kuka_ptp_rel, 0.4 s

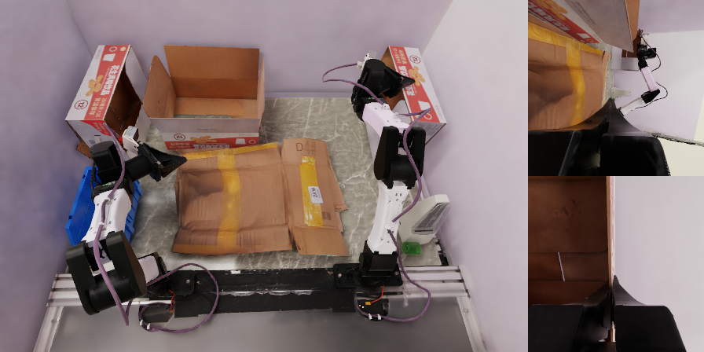R joints -2 128 100 21 56 -83, 554 -486 258, 52 -85 -5, -2 -7 100, 3. L joints 18 68 37 1 64 -55, 297 232 213, 65 -73 -22, 4 -26 97, 0. Camera -191 45 943, 50 -6 -86, -5 -100 4

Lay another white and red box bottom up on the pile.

R: PTP_REL {A1 -0.02, A2 0.06, A3 -0.01, A4 0.07, A5 -0.07, A6 -0.01}
R: GRIP(0.0)
L: PTP_REL {A1 0.00, A2 0.00, A3 0.08, A4 0.00, A5 0.00, A6 0.00}
